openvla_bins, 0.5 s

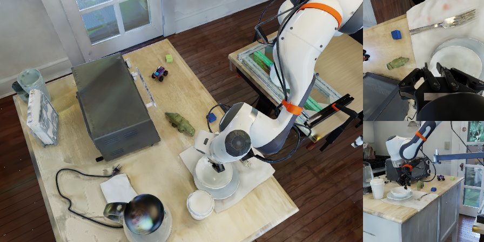R 103 130 1046, -13 22 97, 37 91 -15, 35. Camera 1015, 1 -53 -85

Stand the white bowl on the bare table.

127 131 133 128 128 128 102
